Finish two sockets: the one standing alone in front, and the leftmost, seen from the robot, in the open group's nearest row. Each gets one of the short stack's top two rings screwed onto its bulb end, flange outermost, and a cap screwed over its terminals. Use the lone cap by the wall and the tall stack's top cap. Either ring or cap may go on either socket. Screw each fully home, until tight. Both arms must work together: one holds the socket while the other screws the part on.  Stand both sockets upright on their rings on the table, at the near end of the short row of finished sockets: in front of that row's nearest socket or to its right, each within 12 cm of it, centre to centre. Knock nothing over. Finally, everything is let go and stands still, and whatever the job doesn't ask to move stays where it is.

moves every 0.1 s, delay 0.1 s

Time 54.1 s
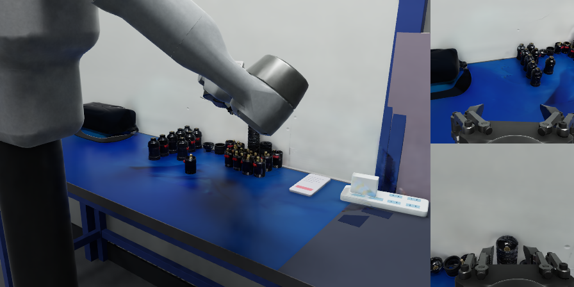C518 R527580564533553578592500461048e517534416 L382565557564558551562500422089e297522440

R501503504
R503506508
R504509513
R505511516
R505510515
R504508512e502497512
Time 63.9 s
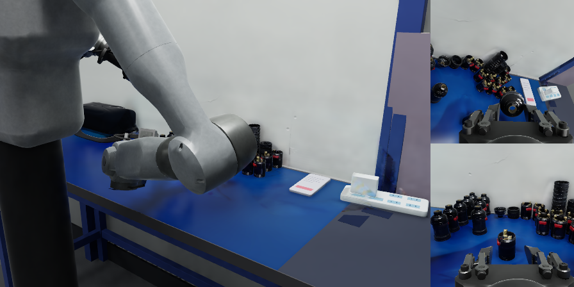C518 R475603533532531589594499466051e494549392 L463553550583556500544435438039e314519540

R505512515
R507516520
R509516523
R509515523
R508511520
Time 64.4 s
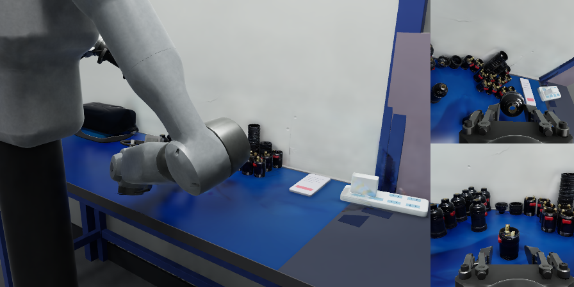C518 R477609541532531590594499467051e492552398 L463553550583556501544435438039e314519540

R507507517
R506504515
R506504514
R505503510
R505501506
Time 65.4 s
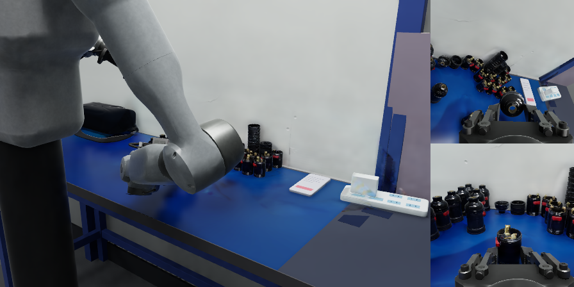C518 R480613550532531590594500467034e491554405 L463553550583556501544435438039e314519540

R501500500500500500487
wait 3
R501491500
R501482500
R504463502499498491490
R508451503498495482490 Le499488506
R512443506498491469490 Le498486508
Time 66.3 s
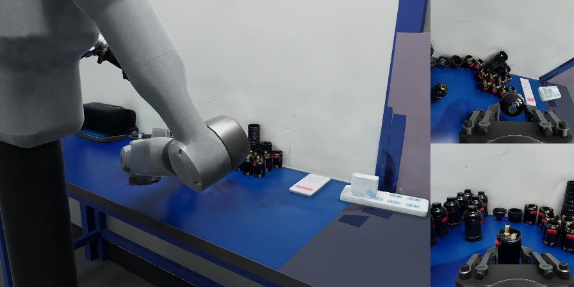C518 R482605550533531589594490468034e494552405 L463553550583555500544435438039e314519540

R517444505497489459490
R520445505497488455490 L509507500
R521444506496488454490 L519513500
R516457505497491464490 L533524501
R511468504498493476490 L542529503e541518513
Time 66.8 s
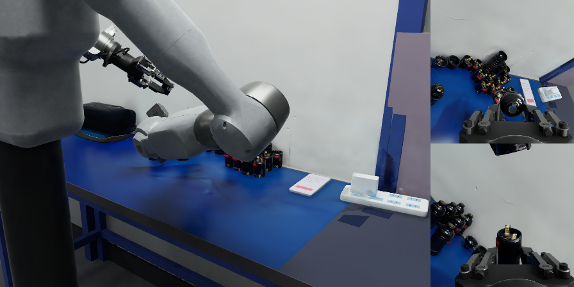C518 R491578552532514594567427487034e510541407 L469556550583555501544435438039e318520542

R504487501498496488490 L534525502e532509513
R501494500500499496490 L521517503
R497500499 L509508503
R497500499 L503502502
R497500499 L500499502
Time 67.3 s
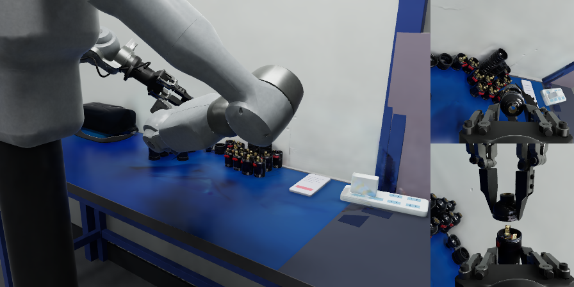C518 R493572553531510595555417491034e515536408 L480565550583556500544435438039e330527545

R497500499
R498500500
hold
hold
hold
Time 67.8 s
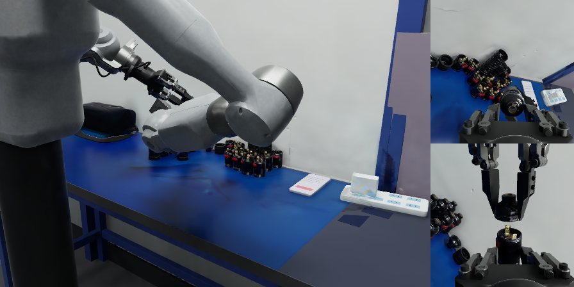C518 R493572553530511595555417492034e515536408 L481565551583556500544435438039e331526546

hold
L503502500
L506504499
L510506498
L512507498e512499506
L511507499e512496508
L509506500
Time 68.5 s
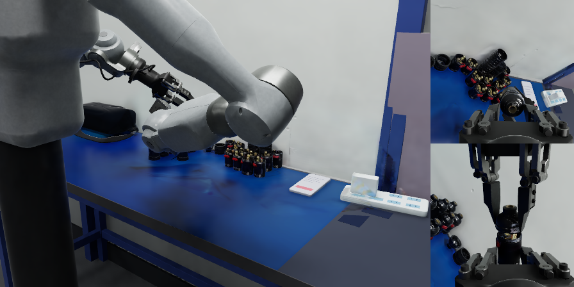C518 R493572553530511595555417492034e515536408 L484567550583555501544435438039e334526547

L507505500
L505504500
L503502500519513501490
L502502501538526502490e505477517
L501501502544530502490e505470520
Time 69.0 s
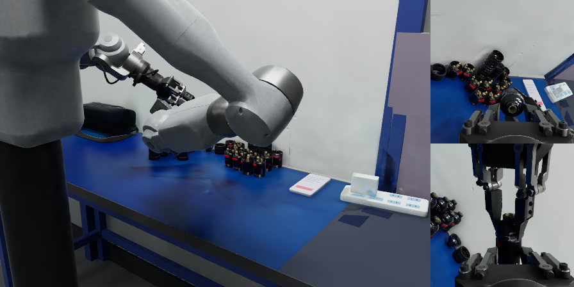C518 R493572553531511595555417492034e515536408 L487568550583556501535449421039e337524549

L500501502544530502490
R498500500 L500501502544530502490
R498500500 L500500502545531502490
R498499500 L501500502544531501490
L501500501544530501490
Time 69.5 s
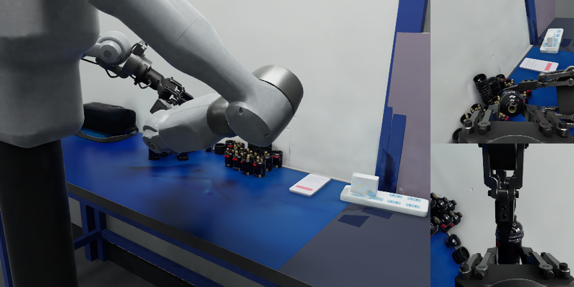C518 R493572553531510595555417491034e515536408 L487568551583556500481527406039e339510558

L501500500526517501490
L500500500507504501490
hold
hold
hold
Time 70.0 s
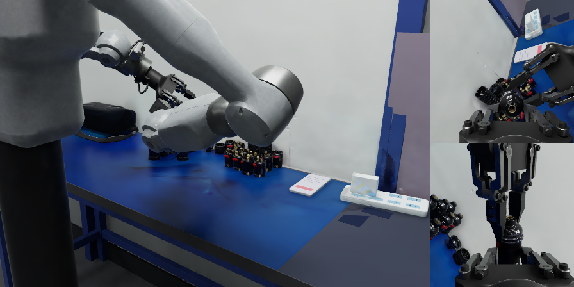C518 R493572553530510595555417491034e515536408 L487568551582557500464553424039e341503561

L501500500521515500490
L501499501542529501490
L500500501528519501490
L500500500507505501490e501498501
hold
hold
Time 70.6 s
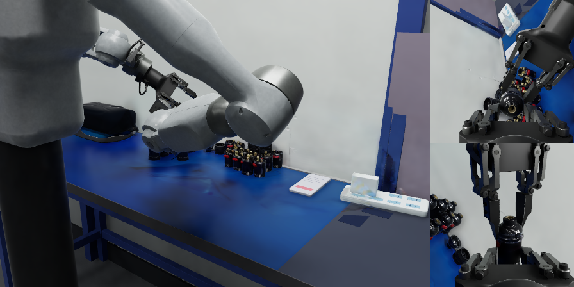C518 R493572553530510595555417492034e515536408 L487568551582557500448575459039e344497563

hold
hold
L501500500521514500490
L501499500542529501490
L500499500528519501490
L500500500507505501490e500498500
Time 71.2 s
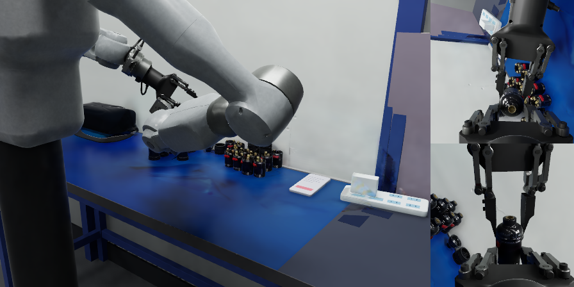C518 R493572553530511595555417492034e515536408 L488568550582557500443582498039e345494564

hold
hold
hold
hold
L500500500521514500490
L500499500542529501490
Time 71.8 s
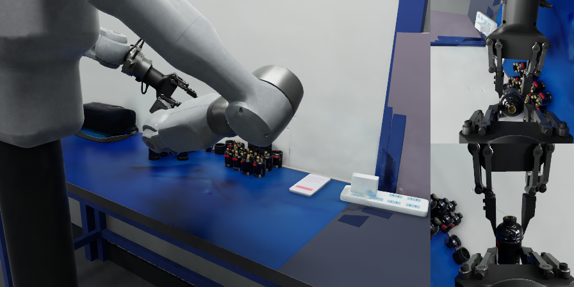C518 R493572553530511595555417492034e515536408 L488568550582557501443582510039e346493564

L500500500528519501490
L500500500507505501490e501499500
L500501499
hold
hold
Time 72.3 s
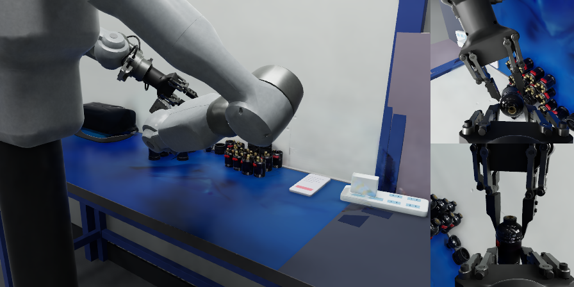C518 R493572553530510595555417491034e515536408 L488568551582557501449573545038e347489565

hold
L500500499521514501490
L500500499542529501490
L499501498528520501490
L499501498507505501490e501499500
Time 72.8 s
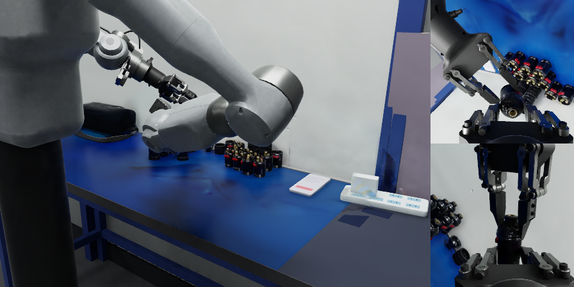C518 R493572553530510595555417491035e515536408 L488568551583556502463552577039e349485566

L500501498
L500501498
L500501498
L499501498
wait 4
L500500499501501500514
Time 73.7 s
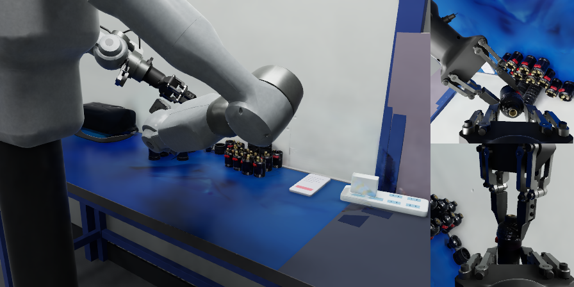C518 R493572553530511595555417492034e515536408 L488568551582557502464550579039e349485566

L500500499502502500510
L500500500502502500507
L501499503503502500500
L497495504
L493492504500499499500
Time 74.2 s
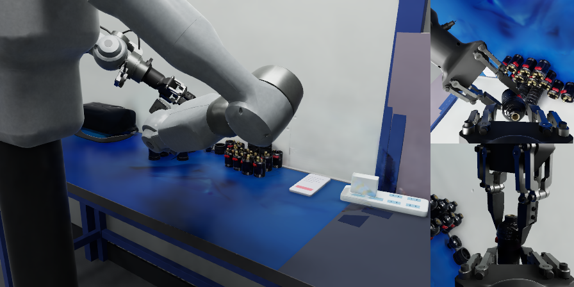C518 R492572553530511595555417492034e515536407 L487568549582557500467547581048e348485565

R501500500502499508490 L484486504489491499500
R502499501504499515490 L476482503478484499500
R507499499506499529490 L481485510472478498500
R507498499509498541490 L489493516469474499500
R510496498511499544490 L498504526468471501500
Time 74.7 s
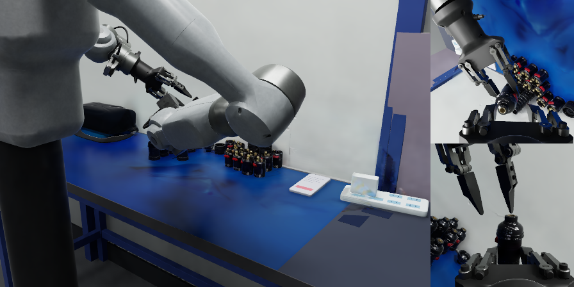C518 R492571554524511597580441488034e515535404 L479564552582558501449570550048e338486563

R510498498510499544490 L504509534468469501500e501524497
R511500498510498544490 L506513539469469502500e505527498
R512499499510498544490 L506514538469470502500
R512501499509498545490 L507513538470469501500
R511500499508498544490 L507515537471469501500
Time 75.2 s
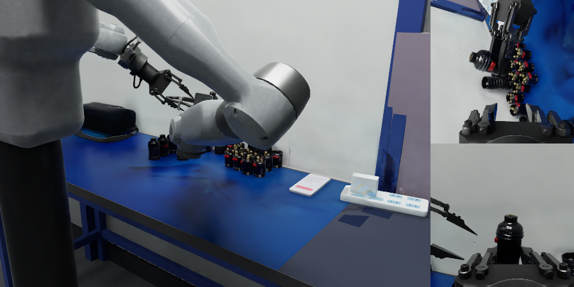C518 R495569554511505599597522488034e514533397 L480569565576565507440574471048e339496562

R511500499505498544490 L508518532471467500500
R510499499503496544490 L510520531471465499500
R509497499502494545490 L510522527471465499500e519538491
R511497499502494546490e492505490 L510521528472465499500e520538489
R512497499502495546490e490507493 L510521527472465498500
